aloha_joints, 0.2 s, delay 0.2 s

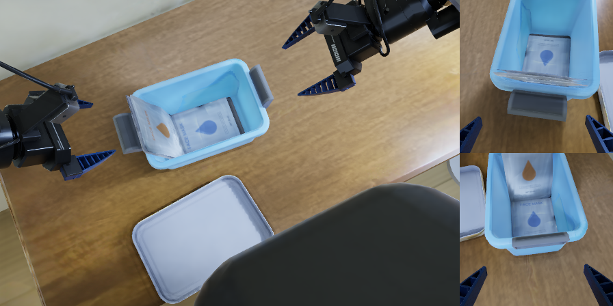R joints -27 -68 13 -85 68 -76 16, 400 -248 201, 15 71 -68, 98 -20 0, 92. L joints -50 50 -28 -75 -77 -77 -21, 449 116 201, 4 -73 -68, -100 -4 -2, 92. Camera 145 10 853, 24 -12 -96, -44 -90 0
[-0.881, 0.865, -0.488, -1.311, -1.349, -1.350, -0.368, 0.91, -0.470, -1.184, 0.223, -1.484, 1.188, -1.331, 0.284, 0.91]

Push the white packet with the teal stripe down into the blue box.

[-0.961, 0.873, -0.593, -1.230, -1.268, -1.352, -0.295, 0.90, -0.561, -1.205, 0.343, -1.429, 1.135, -1.316, 0.231, 0.91]
